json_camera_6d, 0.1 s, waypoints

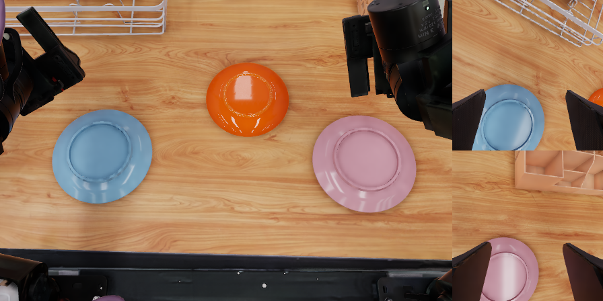R 230 -123 571, 17 -53 83, 96 -11 -27, 80. L -257 -112 596, -14 -57 81, 88 -44 -16, 84. Camera 698, -1 -35 -94
{"right": {"position": [0.230, -0.123, 0.571], "rotation": [-0.229, -0.844, -0.485, 0.958, -0.106, -0.267], "gripper": 0.080}, "left": {"position": [-0.257, -0.112, 0.596], "rotation": [-0.446, -0.691, -0.569, 0.884, -0.441, -0.157], "gripper": 0.084}}

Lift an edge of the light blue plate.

{"right": {"position": [0.193, -0.075, 0.573], "rotation": [-0.460, -0.785, -0.415, 0.872, -0.310, -0.379], "gripper": 0.074}, "left": {"position": [-0.263, -0.098, 0.610], "rotation": [-0.589, -0.651, -0.479, 0.767, -0.637, -0.078], "gripper": 0.084}}
